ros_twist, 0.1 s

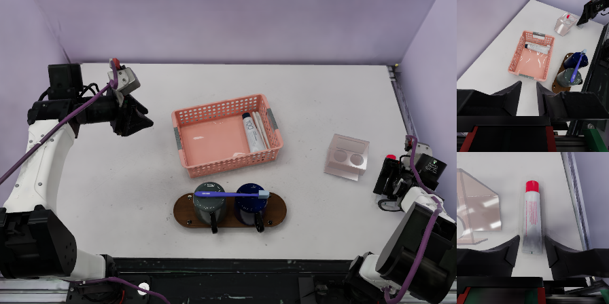R 267 -445 35, 63 -18 -75, -31 -95 -4, 59. L 351 203 265, 43 -80 -41, -88 -47 0, 33. Camera -167 0 952, 52 1 -86, 0 -100 -1

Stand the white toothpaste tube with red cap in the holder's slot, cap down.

right_twist: {linear: {x: 0.001, y: 0.001, z: -0.021}, angular: {x: 0.00, y: 0.00, z: 0.00}}
right_gripper: {position: 0.060}
left_twist: {linear: {x: 0.000, y: 0.000, z: 0.000}, angular: {x: 0.00, y: 0.00, z: 0.00}}
left_gripper: {position: 0.034}
